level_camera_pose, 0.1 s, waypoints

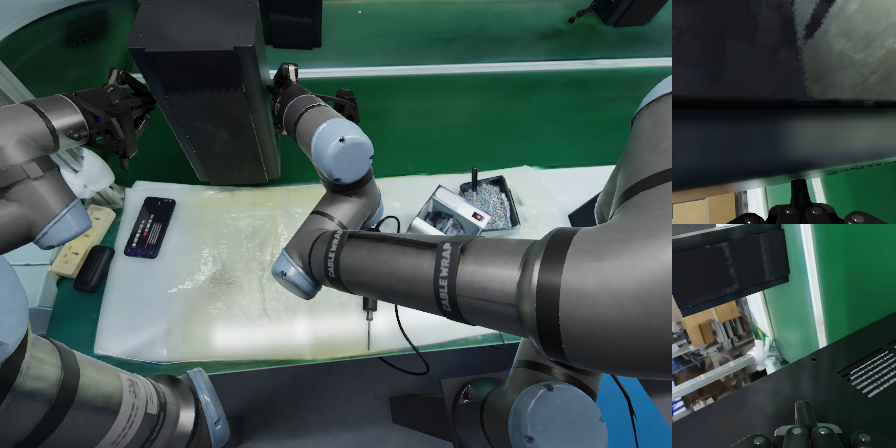R -96 481 534, -41 40 82, -14 86 -49, 1. L -320 497 517, 42 45 79, -13 89 -44, 0. Camera 753, 4 89 45, 100 -5 0
R476620383459540582486586451001 L420624379542545579487589456000

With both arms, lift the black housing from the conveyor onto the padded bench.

R477620378461540583484586451000 L424624377546544577486589457000
